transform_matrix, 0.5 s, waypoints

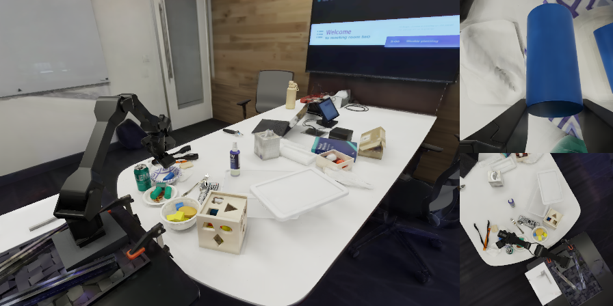R 401 353 119, 15 46 -88, 8 -89 -45, 26. Camera -58 -579 638, 64 63 -45, 69 -72 -2
matrix: 0.986 0.079 0.147 0.401 0.002 -0.888 0.460 0.353 0.166 -0.453 -0.876 0.119; gripper: 0.026

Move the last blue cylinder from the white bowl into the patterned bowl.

matrix: 0.986 0.080 0.149 0.400 0.002 -0.886 0.463 0.353 0.169 -0.456 -0.874 0.091; gripper: 0.022
